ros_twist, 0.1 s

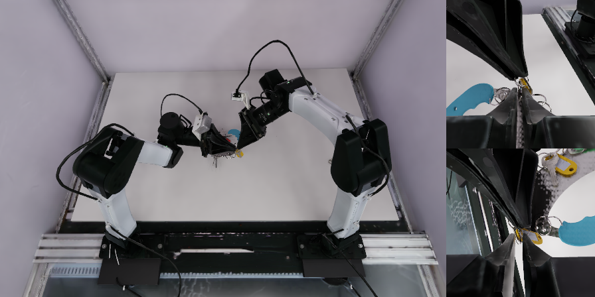R 286 -35 182, -21 81 -55, 74 -23 -63, 4. L 278 -5 167, -15 -99 4, -99 15 2, 2. Camera -115 -1 853, 49 3 -87, 0 -100 -3

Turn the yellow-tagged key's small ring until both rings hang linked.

right_twist: {linear: {x: 0.001, y: -0.008, z: -0.002}, angular: {x: 0.15, y: 0.10, z: -0.15}}
right_gripper: {position: 0.000}
left_twist: {linear: {x: 0.000, y: 0.000, z: 0.000}, angular: {x: 0.00, y: 0.00, z: 0.00}}
left_gripper: {position: 0.000}
